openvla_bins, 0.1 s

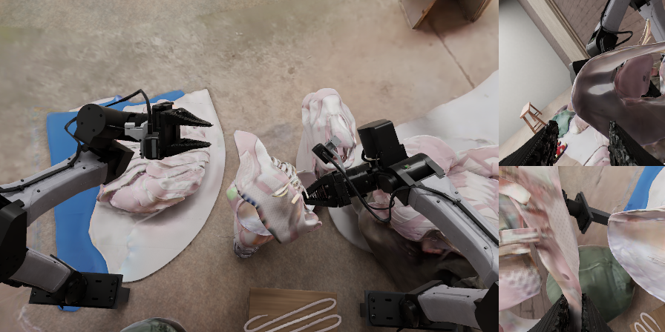R 111 67 771, -92 33 23, 22 -6 97, 11. L -83 -58 698, 97 12 -22, -4 95 31, 36. Camera 1319, 0 -36 -93

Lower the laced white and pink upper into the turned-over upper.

128 128 128 128 128 128 0 136 127 127 128 127 133 96
